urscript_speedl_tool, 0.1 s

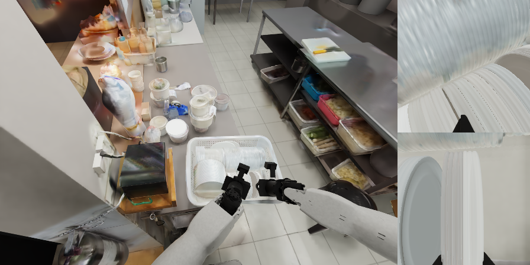R 276 781 300, -18 88 44, 98 19 3, 23. L 178 760 326, 34 63 70, 90 0 -44, 0. Base. Head -8 53. Camera 896, 0 79 61, 100 0 0

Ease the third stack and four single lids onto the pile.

speedl(in_tool([0.008, 0.002, -0.017, 0.00, 0.00, 0.00]), a=5) # right
rq_move(205) # right
speedl(in_tool([0.000, 0.000, 0.000, 0.00, 0.00, 0.00]), a=5) # left
rq_move(255) # left
set_base([0.000, 0.000, 0.00])
set_head([0.00, 0.00])
